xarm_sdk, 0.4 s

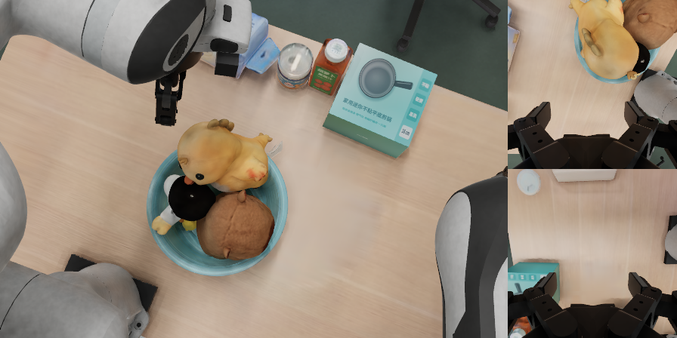R 327 -253 315, -1 0 -100, -100 2 1, 85. L 340 206 296, -23 9 -97, -93 -30 20, 85. Camera 147 8 1008, 18 7 -98, 35 -94 0
right.set_servo_cartesian([326.8, -253.4, 315.1, 179.7, 0.1, -91.0])
right.set_gripper_position(849)
left.set_servo_cartesian([340.2, 206.3, 296.1, 168.6, 8.7, -73.9])
left.set_gripper_position(849)

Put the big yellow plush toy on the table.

left.set_servo_cartesian([369.4, 175.0, 266.6, 156.5, 22.8, -61.7])
